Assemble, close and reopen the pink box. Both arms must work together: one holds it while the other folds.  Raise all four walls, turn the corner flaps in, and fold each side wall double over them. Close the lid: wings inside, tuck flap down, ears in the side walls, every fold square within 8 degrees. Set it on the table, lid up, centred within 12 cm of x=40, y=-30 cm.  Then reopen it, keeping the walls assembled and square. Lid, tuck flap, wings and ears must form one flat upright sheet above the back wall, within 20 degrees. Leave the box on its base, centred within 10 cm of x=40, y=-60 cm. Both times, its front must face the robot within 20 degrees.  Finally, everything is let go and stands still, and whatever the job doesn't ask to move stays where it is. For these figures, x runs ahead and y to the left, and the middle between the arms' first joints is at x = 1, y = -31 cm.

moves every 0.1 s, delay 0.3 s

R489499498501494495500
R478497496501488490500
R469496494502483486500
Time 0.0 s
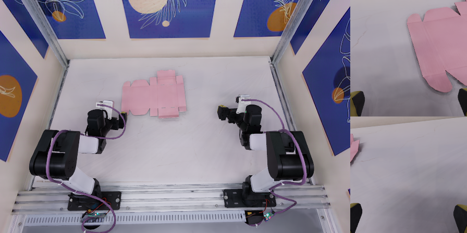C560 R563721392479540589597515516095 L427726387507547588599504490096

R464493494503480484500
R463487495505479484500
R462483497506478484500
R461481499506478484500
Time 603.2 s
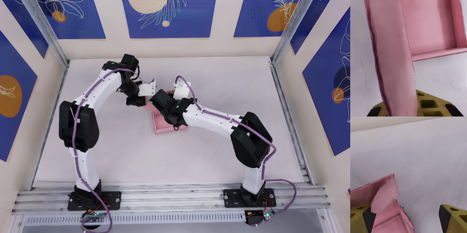C560 R510701389525554581596497472066 L466710387536593507503506400002

R504492499
R505490499
R504489499502500503500
R503488499502500503500
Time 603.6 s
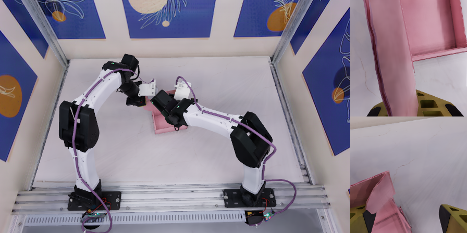C560 R510702389526554580596496472066 L466710387536593507503506400002

R502486500502500503500
R501485500502500504500
R502484500502500504500
R501485499503500503500
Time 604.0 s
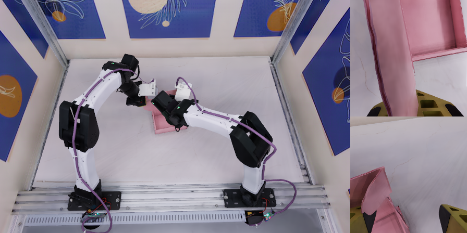C560 R511704389526554580596495472066 L466710387536593507503506400002

R501488499502500502500
R500494500
hold
hold
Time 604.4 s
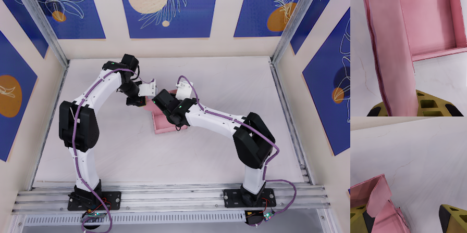C560 R511701389525554580596498472066 L466710387536593507503506400002

hold
R500500501498495500500
R501500501496490501500
R502500501496486501495
R501499502497484502495
R497499503497482502494
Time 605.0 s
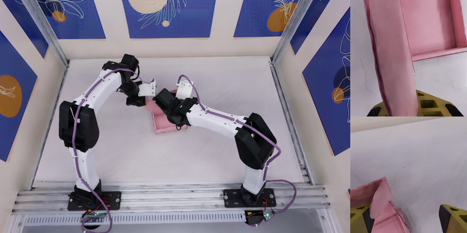C560 R512700389523555581597498474066 L466710387536593507503506400002

R494500503497480502494
R494501503497480502494
R493500503498479502494
R492499504498479503494
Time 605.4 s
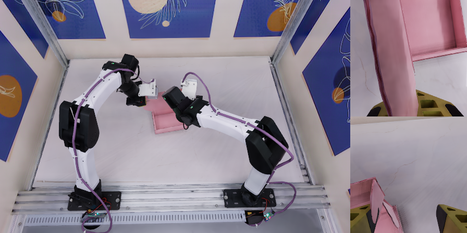C560 R514700389512558580599497487059 L466710387536593507503506400002

R491499504498479503494
R491498504498479503494
R491498503498478503494
R490498502499478503494
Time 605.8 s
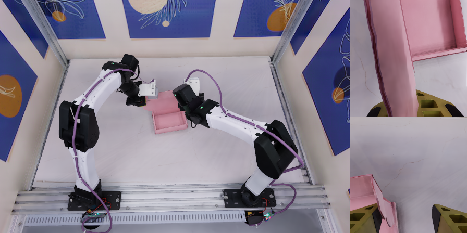C560 R516700390499562579600497504050 L466710387536593507503506400002

R490498502499478503495
R488497501500483503500
R488497500500488503500
R488496499501492503500
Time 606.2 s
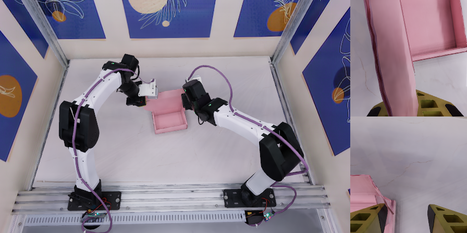C560 R517701391486565575598497521042 L466710387536593507503506400002

R491496500501494504500
R492495501502496504500
R493495501502497504500
R495496501502498503500
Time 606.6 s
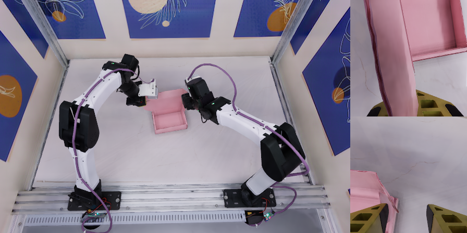C560 R516701391479566572595497530040 L466710387536593507503506400002

R497497500
R498498500
hold
hold
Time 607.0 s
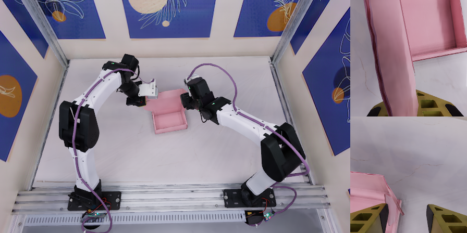C560 R514700391475565572594499533040 L466710387536593507503506400002

hold
hold
R497502497502495500500
R493503494505490500500
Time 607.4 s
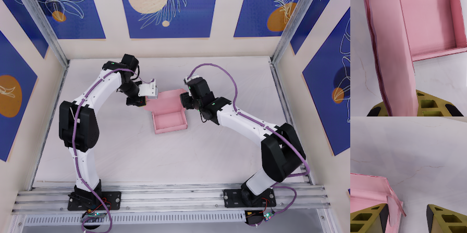C560 R514700391474564573594500533040 L466710387536593507503506400002

R490502492507486500508
R486498493509484501507
R488494497508488502500
R491492500506492502500
R494497503498496498500
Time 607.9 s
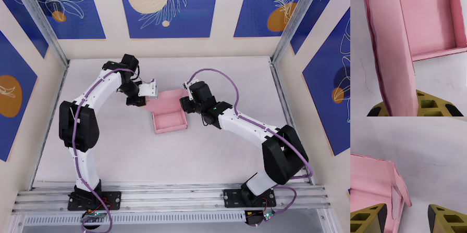C560 R513703388469562572591498541045 L466710387536593507503506400002

R496504504491498495500
R497510504484499491500
R498519504479500488500
R502529498476500486500
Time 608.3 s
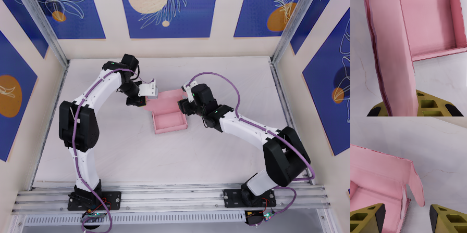C560 R511702387463559571588497548047 L466710387536593507503506400002

R505534493475501486500
R507532491476501487500
R506528492478501488500
R506526492478501489500
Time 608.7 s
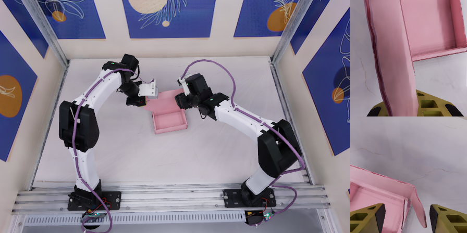C560 R509701391467570563587497549047 L466710387536593507503506400002

R506526492479502489500
R507524491481502490500
R508521490485502492500
R508517490488502494500
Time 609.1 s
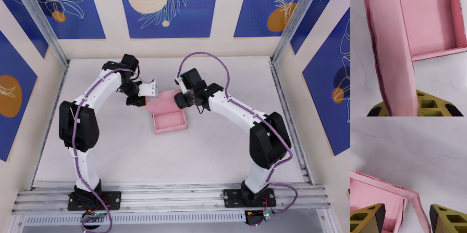C560 R508706391473581552586496550047 L466710387536593507503506400002

R506514492491502496500
R504512495492502497500
R504511496493502497500
R504510496494502497500
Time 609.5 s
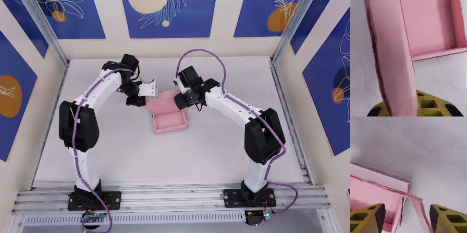C560 R509708390477586545586496551047 L466710387536593507503506400002

R504508495495501498500
R502504496497501499500
R501501499
hold
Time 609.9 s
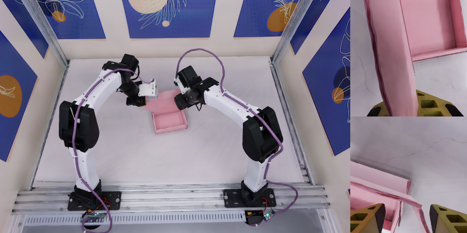C560 R510710389480589542587497550047 L466710387536593507503506400002

hold
hold
hold
R500502502500493499495
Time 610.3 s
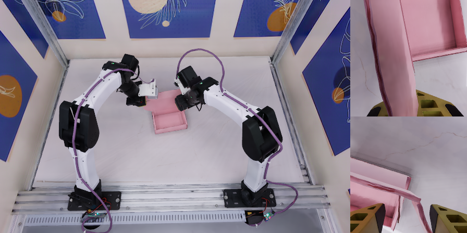C560 R510711388481590540587497549047 L466710387536593507503506400002

R501503503500487499495
R502502504500481498494
R501501503501477498494
R499499502501474498494
R499499500501473498494
R499500500501472498494
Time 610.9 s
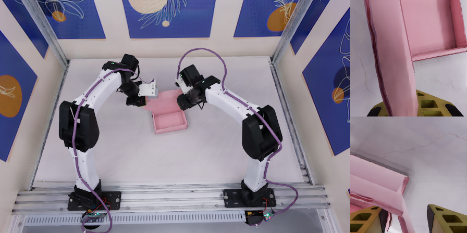C560 R512712390478590537583498556040 L466710387536593507503506400002

R499501499501472497494
R499501499501472497494
R498501498500472498494
R499501497500471498494
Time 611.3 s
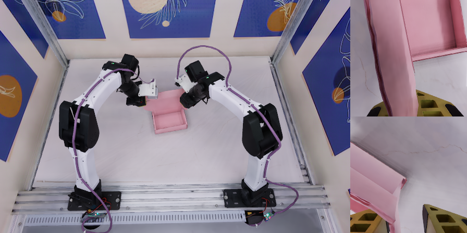C560 R513711392471590532569496572031 L466710387536593507503506400002

R499501497500472498495
R499502496500472498494
R499502496500472498500
R499502495499471498495
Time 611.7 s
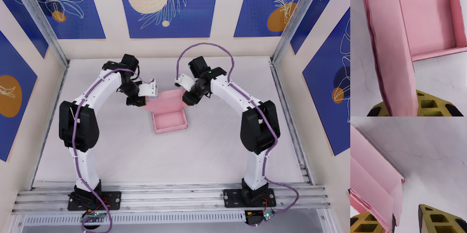C560 R513711394466590525550495586023 L466710387536593507503506400002

R500502495499471498500
R499502494499472498500
R500503492498472498500
R499503492498472498495
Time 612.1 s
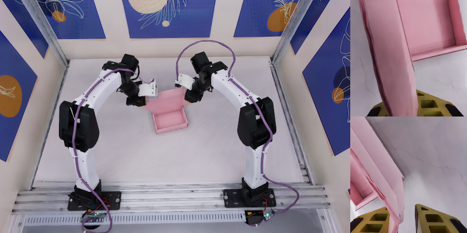C560 R513711396462591518529493595016 L466710387536593507503506400002

R500503491497472498495
R500504490497472498495
R500504489496472498500
R500504487496479498500
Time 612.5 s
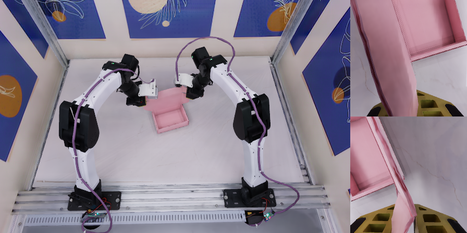C560 R513710399460591511506490599012 L466710387536593507503506400002

R501504485495485499500
R502504483495491500500
R501503486495494500500
R500503489496495501500
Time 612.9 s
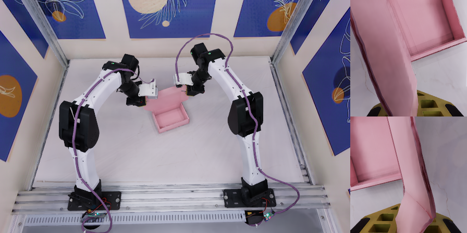C560 R513710400461592504485489598008 L466710387536593507503506400002

R500503489496496501500
R499503492497497501500
R500503494497498500500
R500503495
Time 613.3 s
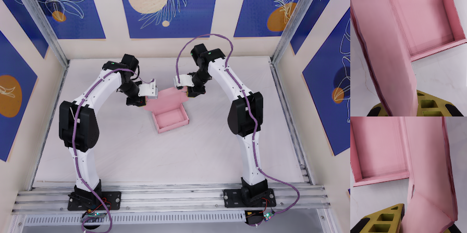C560 R513710398461592501481491598008 L466710387536593507503506400002

R500503497
R500502499
hold
hold
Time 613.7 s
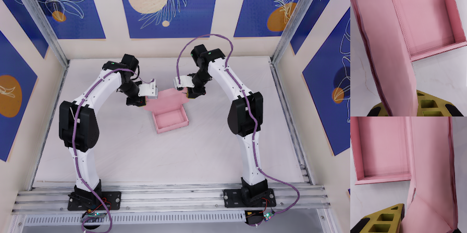C560 R513711396461592498478493597008 L466710387536593507503506400002

hold
R499500502501500500512
R499499503501500501512
R498498504502499501519
R497498506503499501513
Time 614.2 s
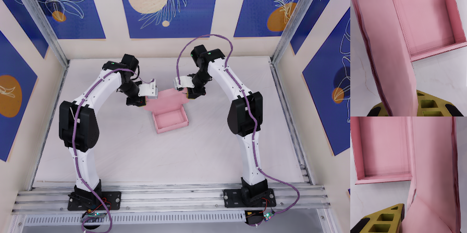C560 R513711396461592497478494597010 L466710387536593507503506400002

R497497507503499501519
R497495508504499502513
R497494508504499502507
R497494506504499502500
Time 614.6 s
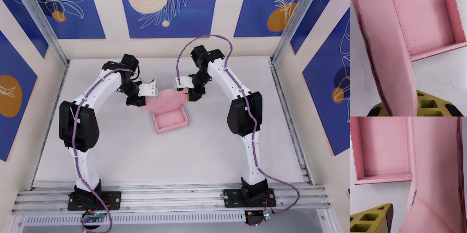C560 R513712396461592497478494597034 L466710387536593507503506400002

R495493505503500501500
R492493505503500501500
R492493504503500501500
R492493502
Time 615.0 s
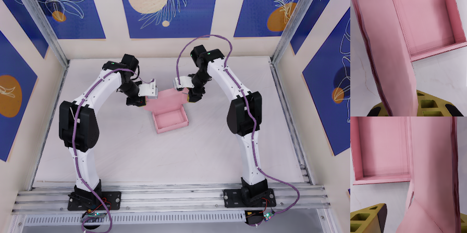C560 R513712397461592497477494597043 L466710387536593507503506400002

R490494500
R490494500
R491495499
R493496499
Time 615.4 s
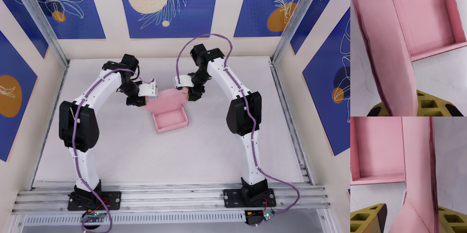C560 R512711398460592498477492597043 L466710387536593507503506400002

R495496500
R495496500
R495496500
R496497500
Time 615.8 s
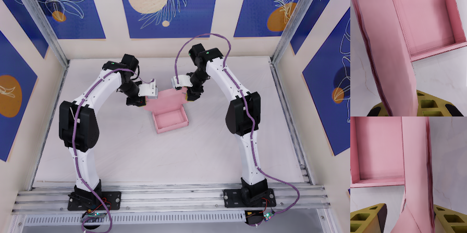C560 R511710398460592498476491597043 L466710387536593507503506400002

R498498500
hold
R501498502
R501498502
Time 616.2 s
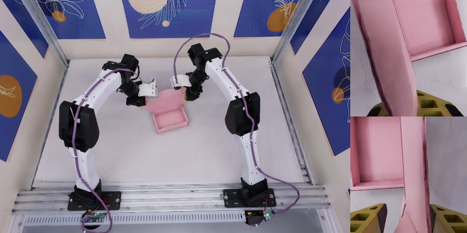C560 R509710397459591499477491597043 L466710387536593507503506400002

R501499502
hold
hold
hold
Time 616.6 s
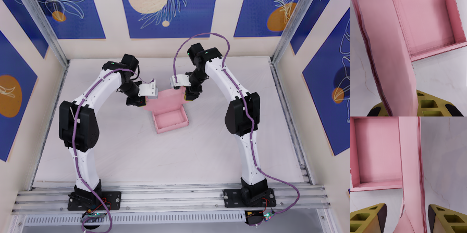C560 R509709398459591499477491597043 L466710387536593507503506400002

hold
R501501500500499500495
R501501500501498500495
R502501500501497499494
R502501500500497499494
R502501500500496499494
R502501500500496499494
